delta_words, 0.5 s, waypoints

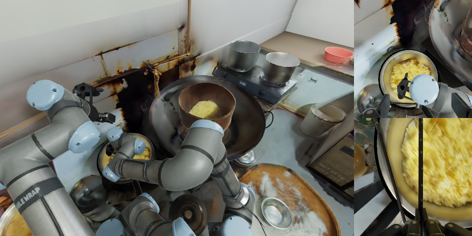R -325 925 488, 1 100 -1, 27 1 96, 7. L -337 502 466, -2 87 50, 100 4 -1, 88. Camera 1747, -2 72 69, 100 3 0

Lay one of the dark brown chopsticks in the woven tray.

R right 190 up 7 near 55 tipnear 2 cw 4 close 6 L right 0
